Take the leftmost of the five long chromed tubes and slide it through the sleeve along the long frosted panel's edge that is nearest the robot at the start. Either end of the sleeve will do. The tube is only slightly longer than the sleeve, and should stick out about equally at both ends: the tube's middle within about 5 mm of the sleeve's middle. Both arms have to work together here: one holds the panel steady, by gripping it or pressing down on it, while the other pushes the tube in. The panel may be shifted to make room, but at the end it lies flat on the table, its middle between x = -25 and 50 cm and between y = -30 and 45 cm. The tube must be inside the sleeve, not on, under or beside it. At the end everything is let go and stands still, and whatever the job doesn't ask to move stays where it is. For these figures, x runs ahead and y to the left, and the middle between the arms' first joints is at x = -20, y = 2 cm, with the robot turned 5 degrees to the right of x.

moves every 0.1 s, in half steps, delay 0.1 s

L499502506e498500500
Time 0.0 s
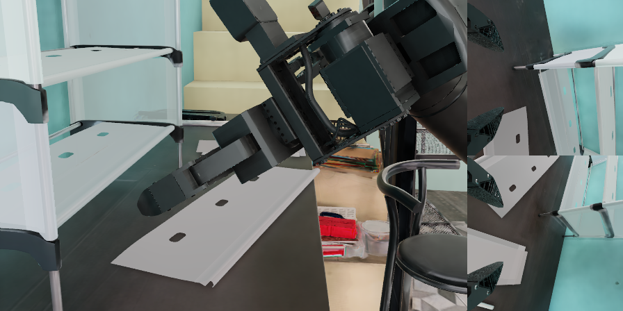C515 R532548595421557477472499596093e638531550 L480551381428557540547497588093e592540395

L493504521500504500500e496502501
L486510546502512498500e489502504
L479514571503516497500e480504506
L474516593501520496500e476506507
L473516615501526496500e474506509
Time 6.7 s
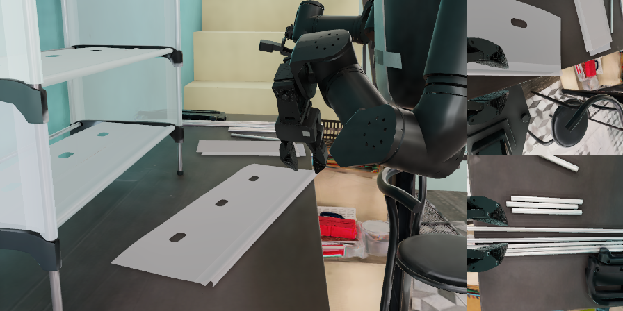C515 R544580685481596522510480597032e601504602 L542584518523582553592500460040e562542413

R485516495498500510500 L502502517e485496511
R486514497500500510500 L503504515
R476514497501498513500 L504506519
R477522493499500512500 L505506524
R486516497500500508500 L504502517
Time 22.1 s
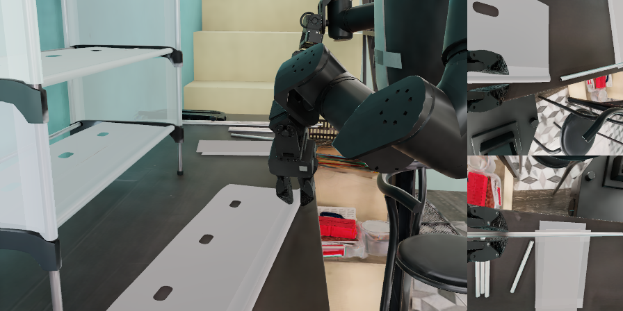C515 R550571646482597483402482502010e617492604 L535595497516582555596500472015e559533388

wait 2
R499500494
R499500487
R500502482
R502504482
R501504484
R503504484
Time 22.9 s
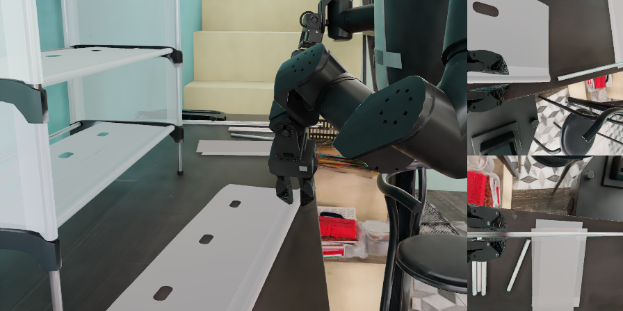C515 R550570643481597483402481502010e619493603 L535595497516582555596500472015e559533388

R503502488
R502502490
R502502490
R503504488
R504504493
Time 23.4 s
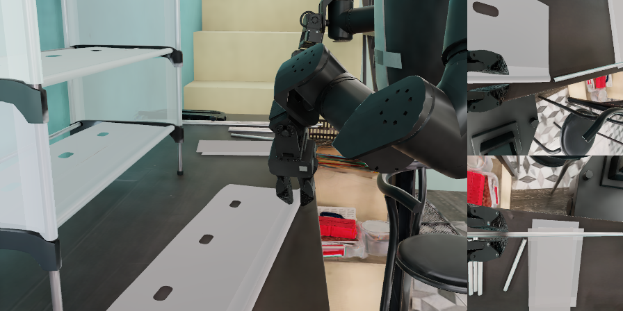C515 R549570641481597483402481502010e621495602 L535595497516582555596500472015e559533388

R503504495
R501502494
R499502494
R499502496
R499502496
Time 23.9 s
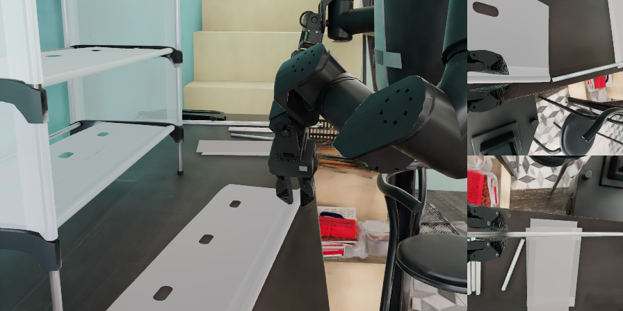C515 R549570639481597483402481502010e622495601 L535595497516582555596500472015e559533388

R497500495
R495498495
R495496495
R495496493
R493498492
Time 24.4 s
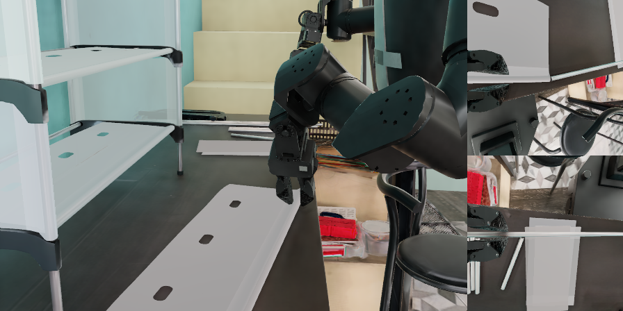C515 R548570638482597483402482502010e622495601 L535595497516582555596500472015e559533388

R495500493
R500502492
R501502494
R503502497
R502502498
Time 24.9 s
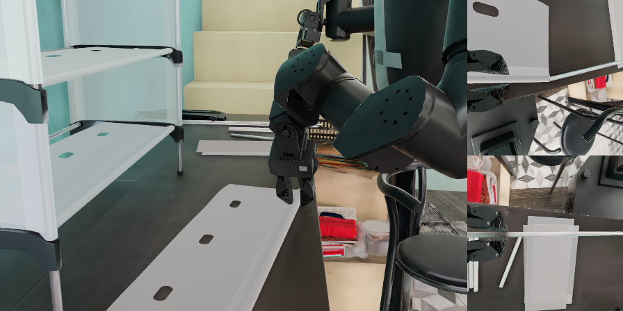C515 R547569637481597483402481502010e623495601 L535595497516582555596500472015e559533388

R502504498
R502504498
R502504498
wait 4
R508508500498502500491
R518516500496504499491
R524520501496506499491
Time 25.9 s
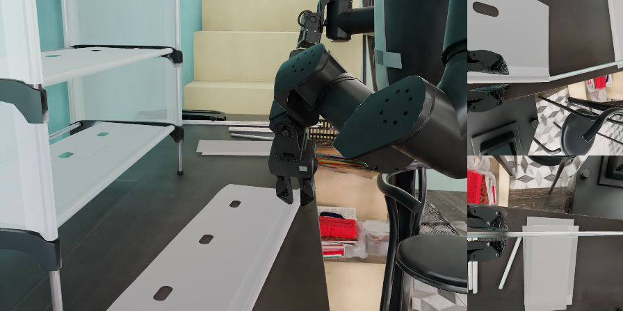C515 R548570637481597483402482503010e623496601 L535595497516582555596500472015e559533388

R526520502494506499491
R524518503494506499491
R516512503
R514512501498502500491
R518516500496504499491
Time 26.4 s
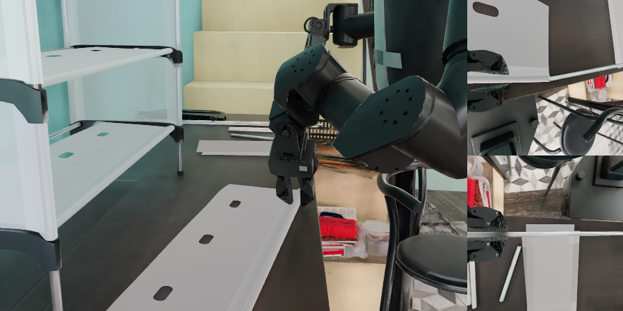C515 R553574637481596480402482508010e624497600 L535595497516582555596500472015e559533388

R527522500495506497491
R525522499494506499491
R525520499494504499491
R516512499
R515512499498504500491
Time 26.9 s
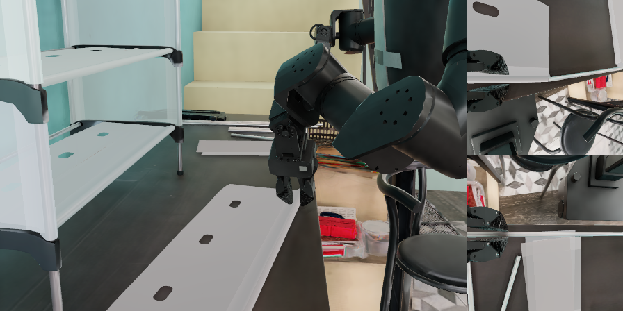C515 R558579637482595477402484512010e625498599 L535595497516582555596500472015e559533388

R517516496496504499491
R524520495494506499491
R523520497494506499491
R519516498
R517516496496504499491
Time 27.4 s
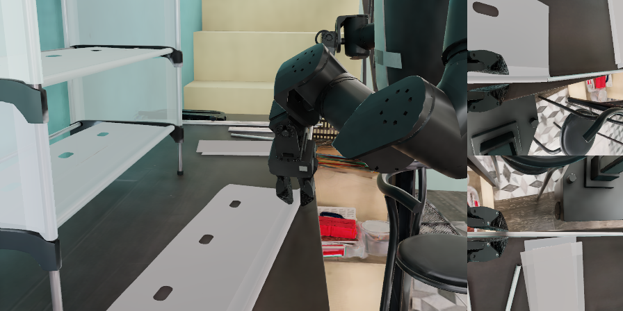C515 R563584636481595474403485517010e626499598 L535595497516582555596500472015e559533388

R518518494496504499491
R522520492494506499491
R520518492494504499491
R513514495
R512514492498504500491
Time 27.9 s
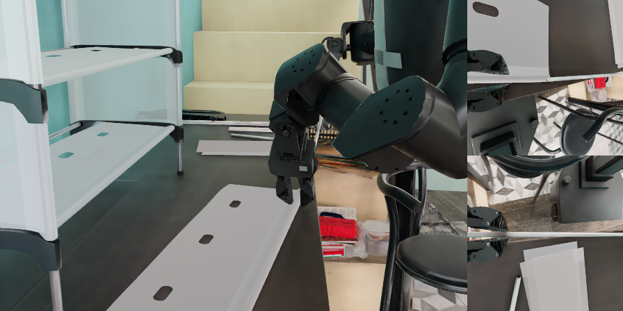C515 R568588635481594471403487521010e627501597 L535595497516582555596500472015e559533388

R515516487496504499491
R518518483494504499491
R518518483494504499491
R513512488
R507508485498502500491
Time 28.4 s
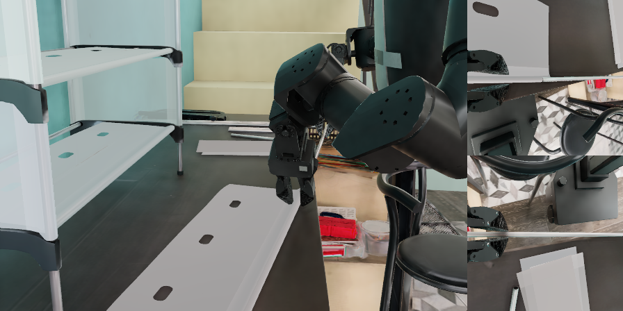C515 R571592632481593469404489525010e628502595 L535595497516582555596500472015e559533388

R507510479498504500491
R506512473
R504508480
R498502479498500500491
R497500475
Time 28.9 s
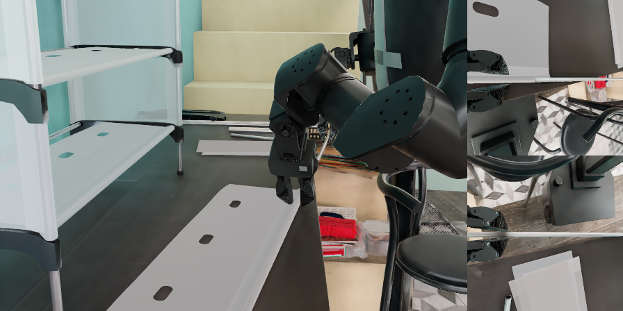C515 R573594626480593467404489528010e633504592 L535595497516582555596500472015e559533388

R494500470
R494502472
R496500481
R496498481
R495498476
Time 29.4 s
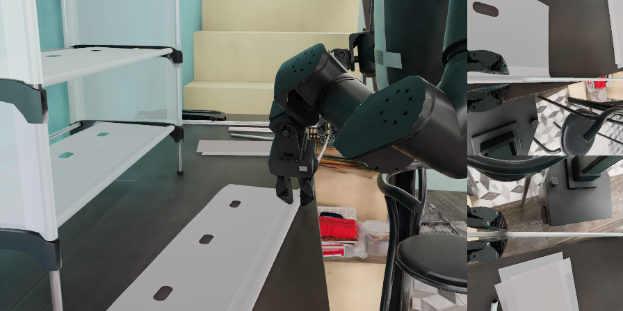C515 R571595620480592467405490528010e636505589 L535595497516582555596500472015e559533388

R492500472
R492500472
R494498472
R494498472
R492498472
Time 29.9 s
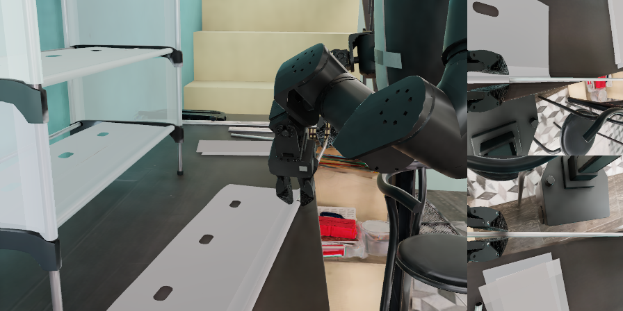C515 R569595613480592467405490528010e640506585 L535595497516582555596500472015e559533388

R493498474
R493500474
R494500472
R492500470
R494500470
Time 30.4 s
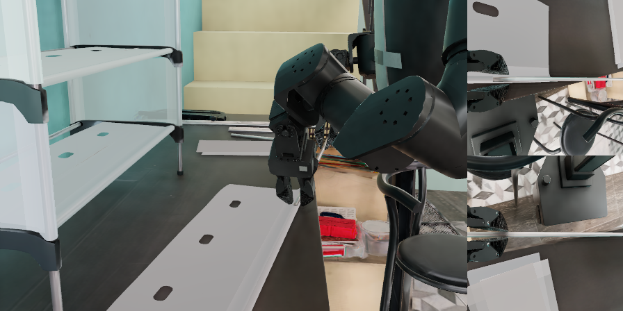C515 R567595607480592467405490528010e642507581 L535595497516582555596500472015e559533388

R494500470
R492500470
R492500470
R494500472
R495500474
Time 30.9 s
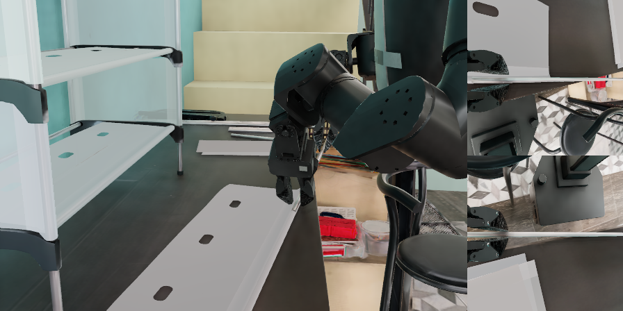C515 R565595600480592467405490528010e645508578 L535595497516582555596500472015e559533388

R494500472
R492500470
R492500470
R492500470
R494500470
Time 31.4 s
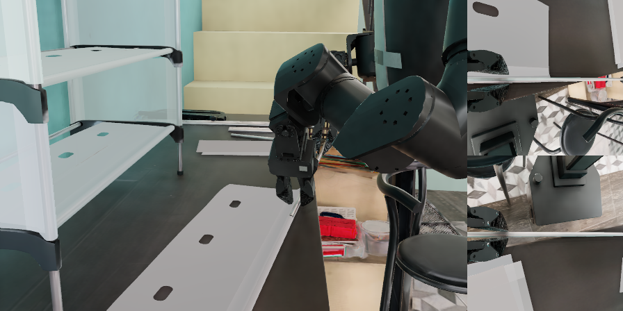C515 R563595593480592467405490528010e646509576 L535595497516582555596500472015e559533388

R494500470
R494500472
R494498472
R492498472
R492500470
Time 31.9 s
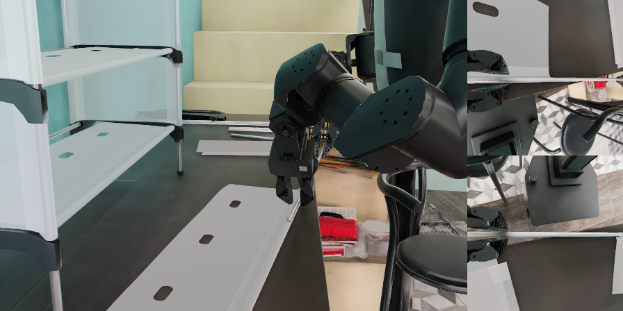C515 R561595587480592467405490528010e647510573 L535595497516582555596500472015e559533388

R492500470
R492500470
R492500470
R491500467
R492498472
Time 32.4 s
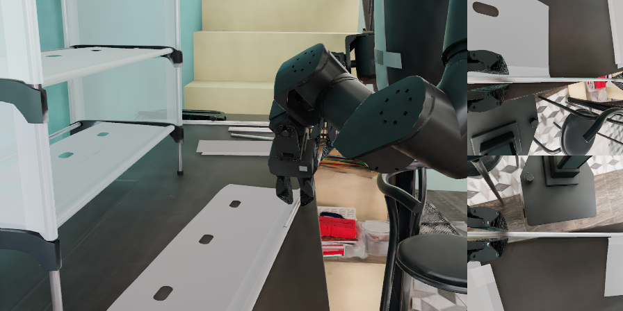C515 R559595579481592467405490528010e648512570 L535595497516582555596500472015e559533388

R492498472
R490500471
R489500467
R489498467
R490498469
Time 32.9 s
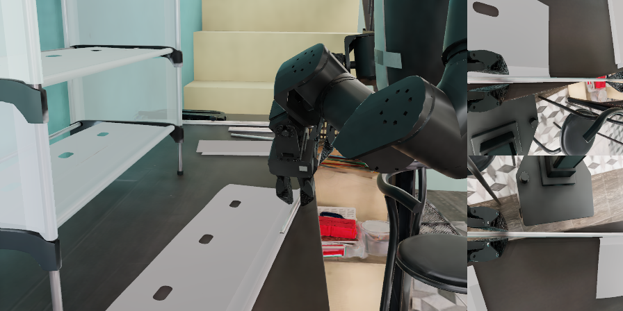C515 R557595572481593467405490528010e649513567 L535595497516582555596500472015e559533388

R490498469
R490498469
R490498471
R490498471
R490498469
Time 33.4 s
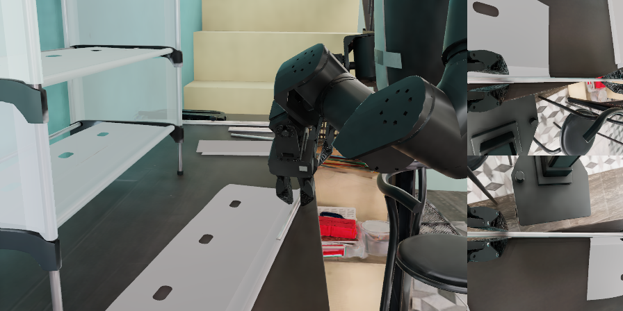C515 R555595565481593467405490528010e649515565 L535595497516582555596500472015e559533388

R491498467
R491500467
R489500467
R489498467
R491498467
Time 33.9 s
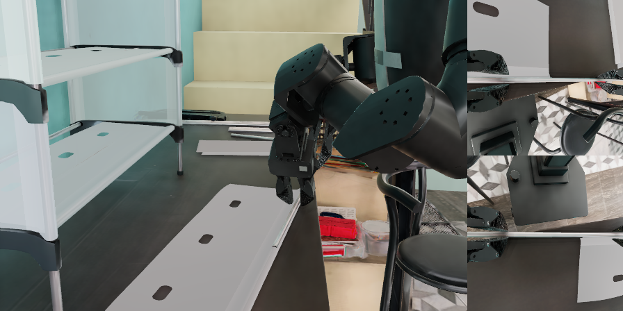C515 R553595559481593468405490528010e648516563 L535595497516582555596500472015e559533388

R492498472
R490498471
R490498469
R491498467
R491498467
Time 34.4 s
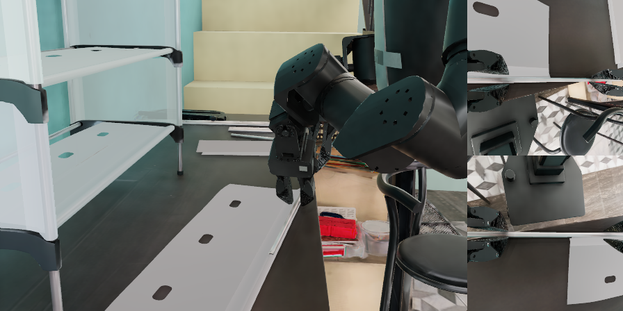C515 R551595552481593468405490528010e648518561 L535595497516582555596500472015e559533388

R489498467
R489498467
R489498467
R492498472
R494498482498500502514
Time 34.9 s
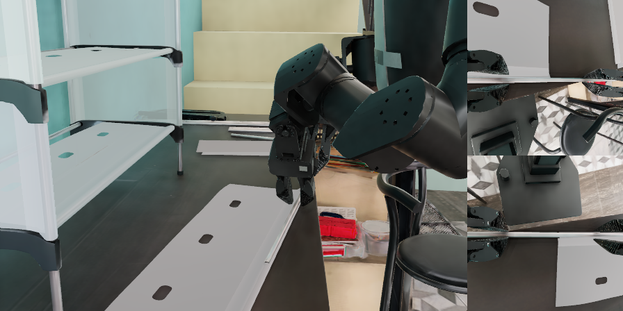C515 R549595544481593467405490528010e646521559 L535595497516582555596500472015e559533388

R497498493498500500513e498498508
R498500498500500500510e500496510
hold
hold
hold
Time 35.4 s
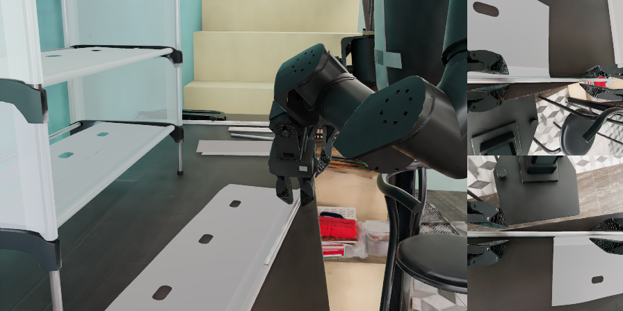C515 R548595543480592467405490529020e646521559 L535595497516582555596500472015e559533388

hold
R504500511
R508500522498500500500
R510502531496500499500
R511502535
R509502535498500500500
R509504533496500499500
